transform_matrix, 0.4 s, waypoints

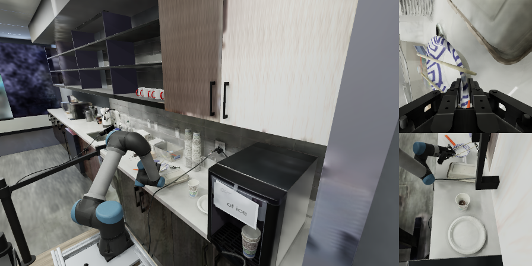R 568 457 81, 69 41 -60, -55 -25 -80, 12. Camera -248 -848 890, 69 66 -29, 69 -72 0
matrix: 0.478 -0.546 0.688 0.568 -0.877 -0.251 0.410 0.457 -0.051 -0.799 -0.599 0.081; gripper: 0.012

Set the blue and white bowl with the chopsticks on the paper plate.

matrix: 0.435 -0.556 0.708 0.570 -0.899 -0.219 0.381 0.416 -0.057 -0.802 -0.595 0.127
